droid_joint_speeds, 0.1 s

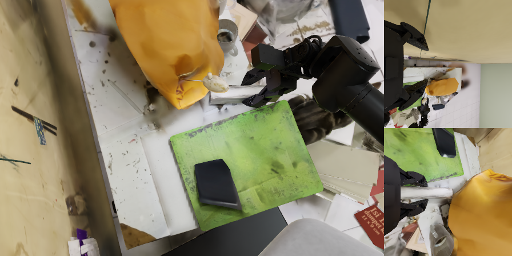R joints -17 -40 22 -92 7 34 64, 462 -248 49, 20 48 -85, 91 -41 -2, 40. L joints -1 161 17 -80 171 67 12, 485 228 660, 57 -9 -82, -16 -99 0, 92. Camera 212 38 1029, 23 -11 -97, -45 -89 0

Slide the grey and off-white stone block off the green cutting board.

[-0.03, 0.10, 0.07, 0.19, 0.03, -0.11, -0.07, 1.00, 0.00, 0.00, 0.00, 0.00, 0.00, 0.00, 0.00, 0.00]
